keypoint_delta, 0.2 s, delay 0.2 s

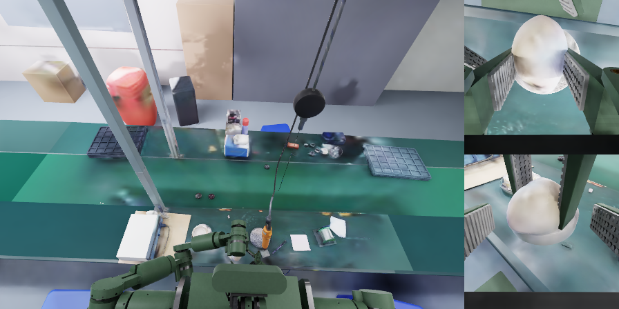R 45 1150 311, -62 42 66, 73 0 68, 85. L 35 1143 323, 0 100 0, -100 0 -9, 43. Camera 1249, 1 77 64, 100 -1 0

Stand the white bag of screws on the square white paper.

R479514523500499500500499500 L500500500507500501493500499
